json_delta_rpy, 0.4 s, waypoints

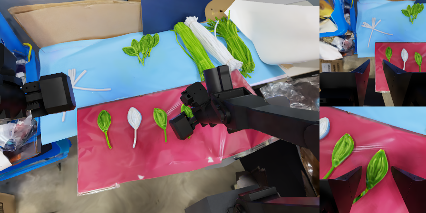R 302 -156 33, 48 21 -85, 39 -92 -1, 56. L 283 196 244, 49 2 -87, 4 -100 0, 24. Camera 37 5 581, 49 -12 -86, -22 -98 1

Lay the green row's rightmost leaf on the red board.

{"right": {"position": {"x": -1.1, "y": -12.7, "z": 44.0}, "rotation": {"roll": 0.0, "pitch": 0.0, "yaw": -2.0}}, "left": {"position": {"x": 0.0, "y": -0.1, "z": 0.0}}}
